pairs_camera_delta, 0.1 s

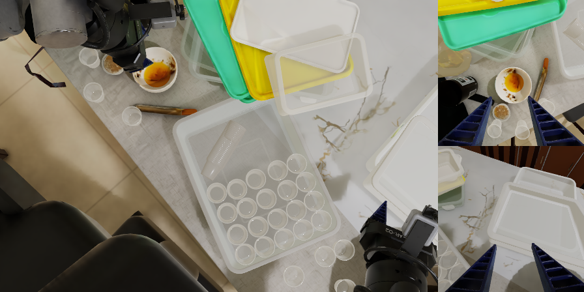R 335 121 780, 36 -60 71, 91 38 -15, 55. L -140 -193 830, 32 2 95, 18 98 -8, 56. Camera 965, 0 -15 -99

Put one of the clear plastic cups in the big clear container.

R: position x=+0 y=+0 z=+0 rotation rx=+0.1 ry=+0.1 rz=-0.1 grip=+1 | L: position x=-8 y=-1 z=+9 rotation rx=-0.4 ry=-1.4 rz=+2.3 grip=-1
